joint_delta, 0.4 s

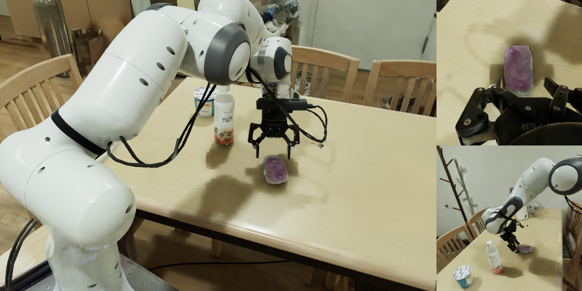R joints -5 54 8 -75 -21 101 -22, 620 -52 30, -42 -26 -87, -54 84 2, 87. Camera -225 -425 732, 67 45 -58, 56 -83 0

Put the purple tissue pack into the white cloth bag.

R503513494506490510501501
